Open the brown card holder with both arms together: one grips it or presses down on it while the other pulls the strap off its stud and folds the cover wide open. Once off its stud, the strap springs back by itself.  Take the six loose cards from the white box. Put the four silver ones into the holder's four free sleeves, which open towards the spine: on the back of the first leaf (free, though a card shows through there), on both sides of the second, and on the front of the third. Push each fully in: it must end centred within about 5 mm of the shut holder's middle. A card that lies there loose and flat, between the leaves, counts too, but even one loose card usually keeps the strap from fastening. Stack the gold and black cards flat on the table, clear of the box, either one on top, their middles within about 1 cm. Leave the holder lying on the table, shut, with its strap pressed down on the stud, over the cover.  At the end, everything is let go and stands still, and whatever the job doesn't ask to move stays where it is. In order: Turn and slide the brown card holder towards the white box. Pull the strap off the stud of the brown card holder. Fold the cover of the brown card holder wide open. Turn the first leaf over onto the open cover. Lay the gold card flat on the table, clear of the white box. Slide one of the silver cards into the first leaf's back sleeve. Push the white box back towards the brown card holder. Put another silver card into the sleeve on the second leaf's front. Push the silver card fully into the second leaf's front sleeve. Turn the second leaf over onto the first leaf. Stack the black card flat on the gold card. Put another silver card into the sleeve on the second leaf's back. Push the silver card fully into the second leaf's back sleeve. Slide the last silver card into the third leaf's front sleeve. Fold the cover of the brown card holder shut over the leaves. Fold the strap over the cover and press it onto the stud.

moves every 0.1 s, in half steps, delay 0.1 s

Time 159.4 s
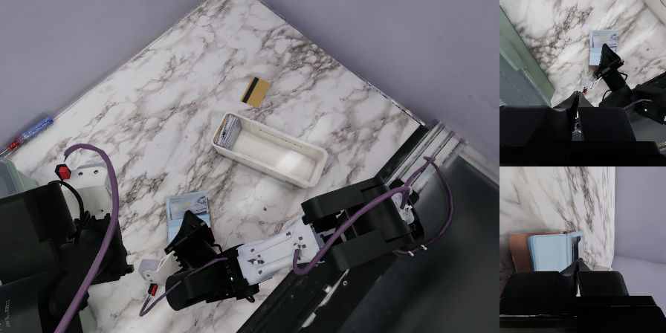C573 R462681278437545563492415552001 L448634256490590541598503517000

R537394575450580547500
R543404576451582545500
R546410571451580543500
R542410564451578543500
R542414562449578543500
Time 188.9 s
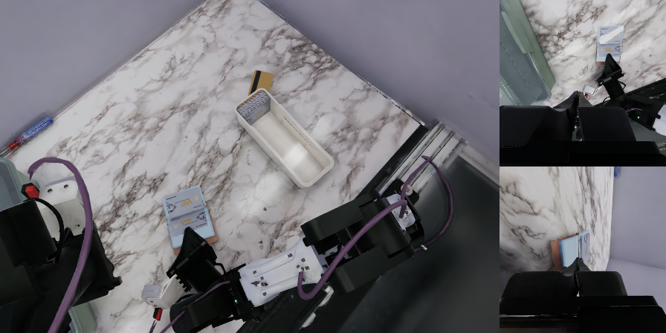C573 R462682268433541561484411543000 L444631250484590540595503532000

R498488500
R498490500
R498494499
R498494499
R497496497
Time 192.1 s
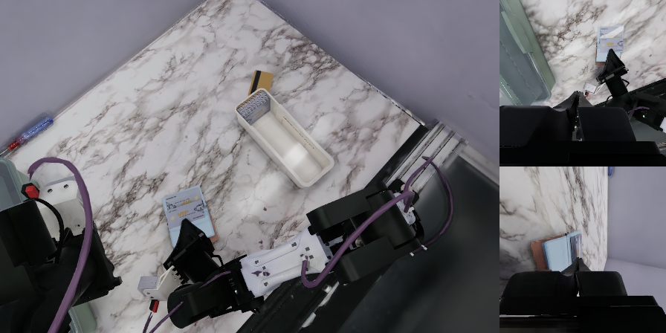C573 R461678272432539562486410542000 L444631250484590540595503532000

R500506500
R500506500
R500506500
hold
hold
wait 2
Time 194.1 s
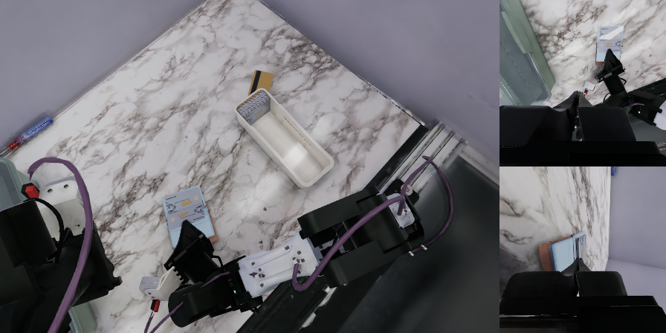C573 R460681272432539562486410542000 L444631250484590540595503532000

R504504501
R504504501
R504504501
R504504501
R504504501
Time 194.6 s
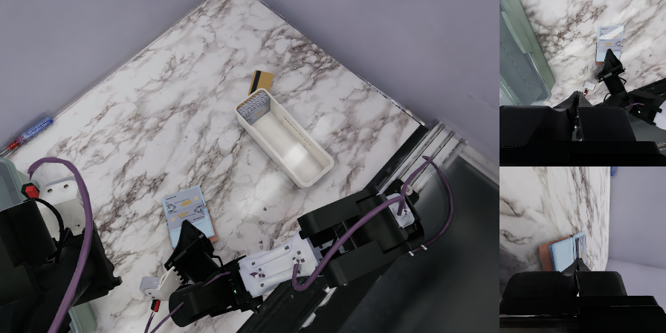C573 R461681272432539562486410542000 L444631250484590540595503532000

R504504501
R502504501
R502504500
R502504500
R502504500
R502504501
R502504501
R502504500
hold
R502504500
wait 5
R499502504
R498502509
R492502518
R488502528
R484502537
R483502541
R482502537
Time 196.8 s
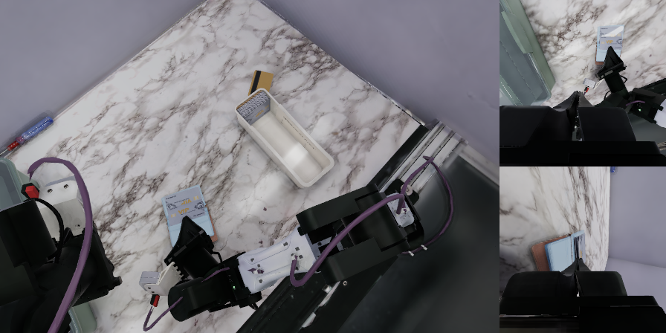C573 R460682275433539563487410542000 L444631250484590540595503532000

R485502524
R486502520
R486502520
R485502522
R486502520
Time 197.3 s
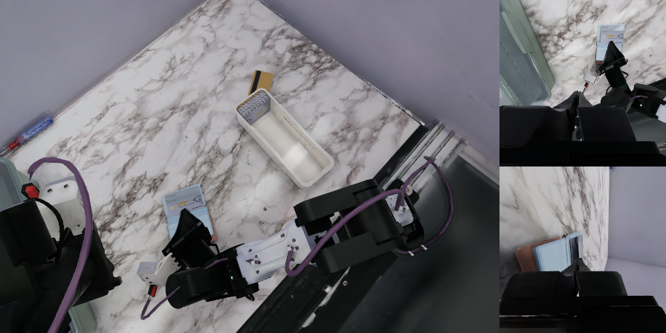C573 R459682279433539564487410542000 L444631250484590540595503532000

R486502520
R486502518
R487502513
R488502511
R489502507
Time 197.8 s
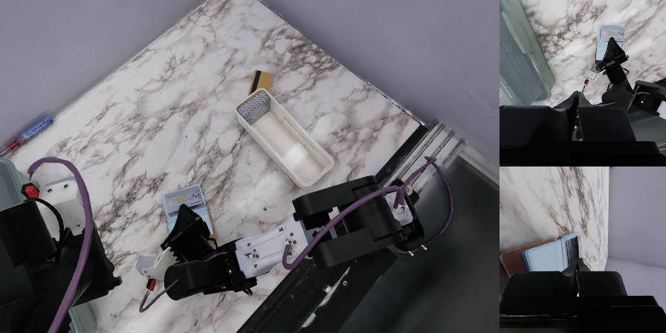C573 R458682281434539564487410542000 L444631250484590540595503532000

R491502504
R491502504
R491502506
R491502504
R493500504
R494500499
R497500497
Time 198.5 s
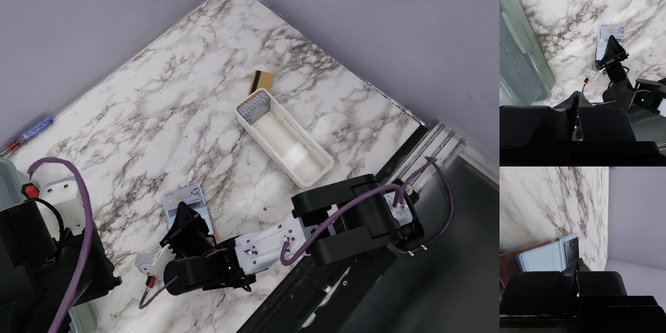C573 R458682283433539563487410542000 L444631250484590540595503532000

R499500496
hold
hold
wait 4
R500496498500500500536
R500494498500500500536
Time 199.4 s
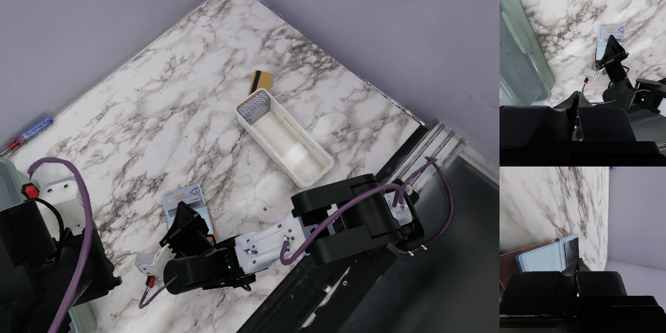C573 R457682282432540562486410542003 L444631250484590540595503532000

R502490493500502500530
R508486490
R511484479
R514482474
R518474463
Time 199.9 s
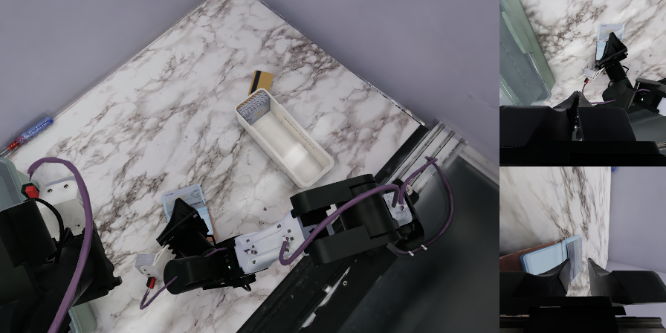C573 R457682282432540562485410542034 L444631250484590540595503532000

R522466454
R519436452
R517406459497504505500
R510408473498504509500
R501410485497506513500
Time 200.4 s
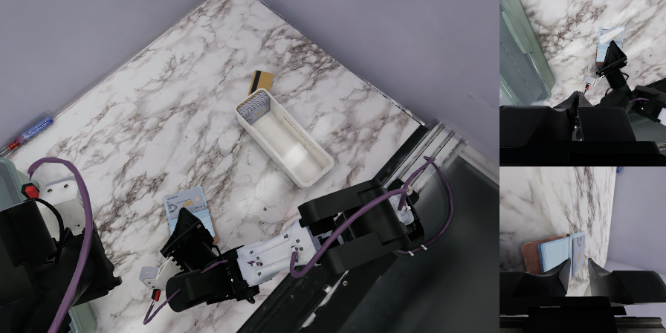C573 R461682276434544561478411541035 L444631250484590540595503532000

R492420494498508519500
R489428497498508519500
R487430497499508521500
R486428495499508521500
R486432495499508521500
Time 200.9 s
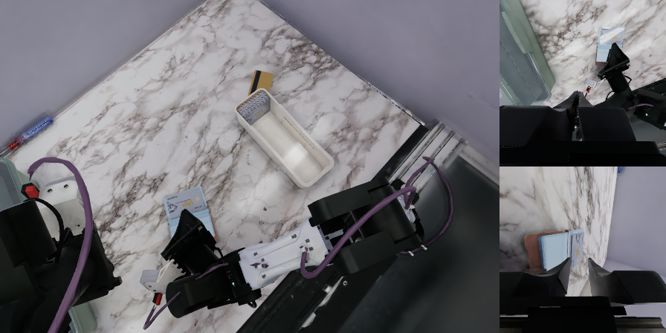C573 R462679275435546560477412542035 L444631250484590540595503532000

R491444498500508516500
R499468502502506510500
R505496505
R508512506505502497500
R505514503
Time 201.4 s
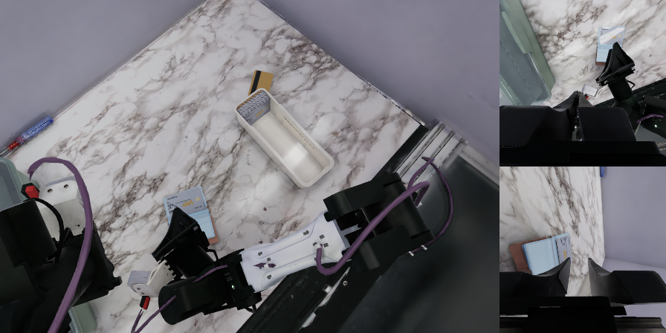C573 R459669274432539562488411543035 L444631250484590540595503532000

R505516503
R502516501
R502516500
R502516500
R502516500
R502514500
R500512500
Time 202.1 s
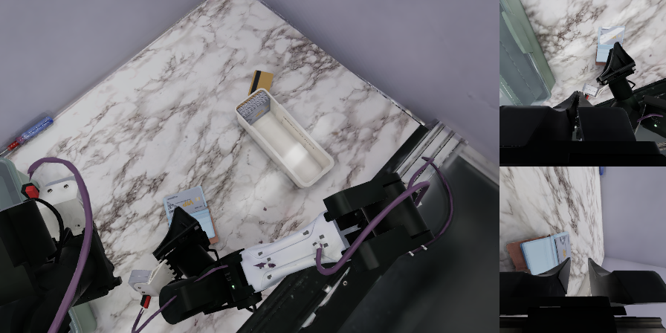C573 R460669275433539563488410543035 L444631250484590540595503532000

R500508498
R500504498
hold
hold
hold
